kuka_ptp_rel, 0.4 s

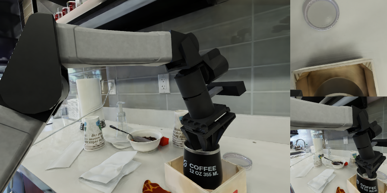R joints -22 124 125 -67 0 1, 437 -176 96, 37 -15 -92, -38 -92 0, 30. Camera 118 -324 272, 69 72 -9, 72 -69 -7

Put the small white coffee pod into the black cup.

PTP_REL {A1 -0.15, A2 0.10, A3 0.22, A4 -0.09, A5 -0.25, A6 -0.07}
GRIP(20.4)
